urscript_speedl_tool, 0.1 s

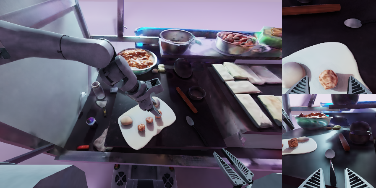R 352 524 90, -30 22 93, 95 0 31, 35. L 86 492 303, 48 87 12, 23 0 -97, 65. Base. Head 0 50. Camera 580, 0 77 64, 100 0 0

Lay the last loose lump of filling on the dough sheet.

speedl(in_tool([0.000, 0.000, 0.000, 0.00, 0.00, 0.00]), a=5) # right
rq_move(178) # right
speedl(in_tool([0.003, 0.007, -0.008, 0.00, 0.00, 0.00]), a=5) # left
rq_move(115) # left
set_base([0.000, 0.000, 0.00])
set_head([0.00, 0.00])
